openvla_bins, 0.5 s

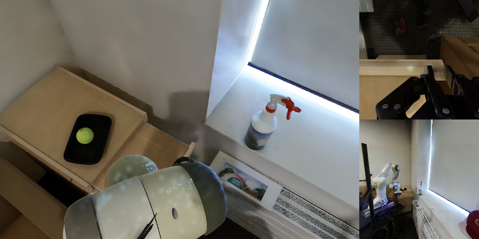R -127 368 1000, -8 47 88, -53 73 -44, 27. Camera 1024, 0 -52 -85

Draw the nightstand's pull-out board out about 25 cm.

134 131 126 128 128 128 0
